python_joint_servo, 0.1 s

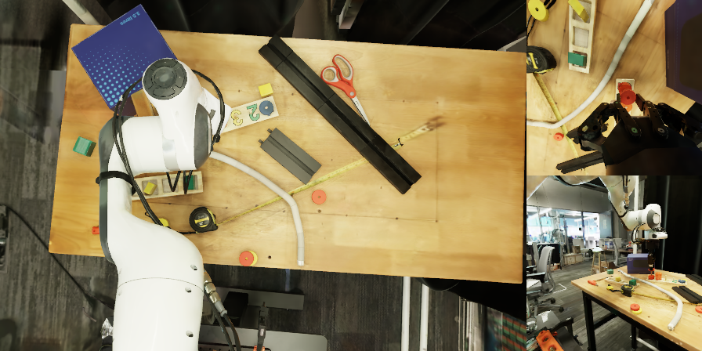R joints 9 41 1 -82 -1 122 74, 715 117 81, 0 0 -100, 91 42 0, 35. Camera 547 -51 1023, 6 1 -100, 12 -99 0
arm.servo_j([0.153, 0.711, 0.016, -1.427, -0.024, 2.136, 1.300])
arm.gripper.move(0.035)

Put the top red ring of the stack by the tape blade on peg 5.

arm.servo_j([0.152, 0.719, 0.016, -1.429, -0.023, 2.145, 1.299])
arm.gripper.move(0.000)
